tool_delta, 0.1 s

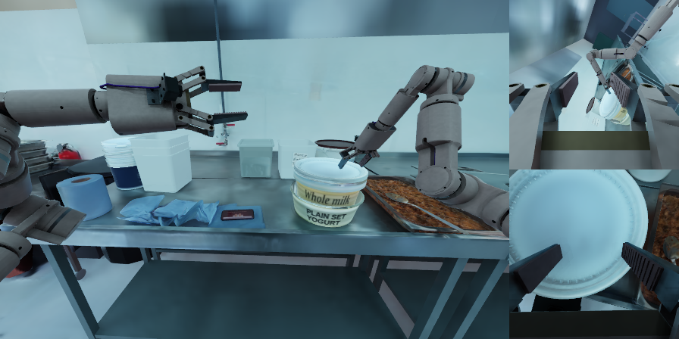R 366 212 635, -10 85 52, 98 0 19, 81. L -30 -14 334, 95 -4 30, 17 88 -43, 50. Base. Head 0 19. Camera 452, 0 33 94, 100 1 0

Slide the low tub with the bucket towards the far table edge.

R505500493500500500500 L500500500500500500501
